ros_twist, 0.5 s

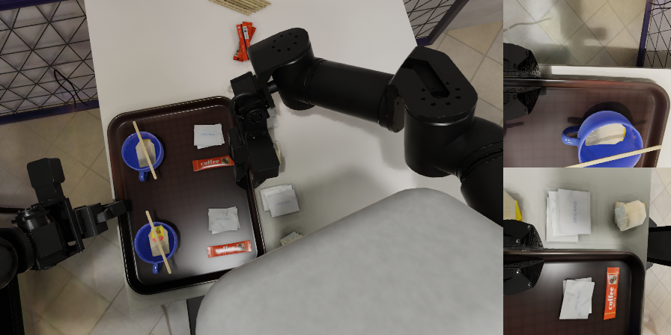R 287 28 24, -47 7 -88, -5 99 11, 12. L 287 326 24, 29 -22 -93, 4 -97 24, 11. Camera 163 45 875, 19 -3 -98, -16 -99 0

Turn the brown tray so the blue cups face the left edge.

right_twist: {linear: {x: 0.001, y: -0.001, z: -0.002}, angular: {x: -0.02, y: 0.00, z: 0.00}}
right_gripper: {position: 0.025}
left_twist: {linear: {x: 0.001, y: 0.001, z: 0.000}, angular: {x: -0.01, y: 0.00, z: 0.00}}
left_gripper: {position: 0.024}
